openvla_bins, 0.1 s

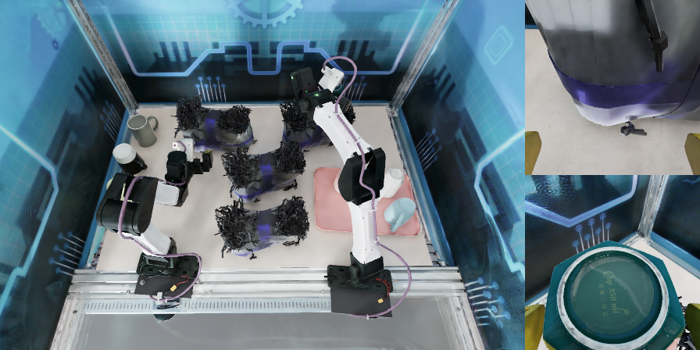R 238 -270 980, 62 -35 71, 74 56 -37, 92. L -252 -80 1063, 7 -59 80, 100 2 -8, 93. Camera 963, 0 -50 -86

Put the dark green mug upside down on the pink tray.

128 128 128 128 128 128 232 128 128 128 128 128 128 255
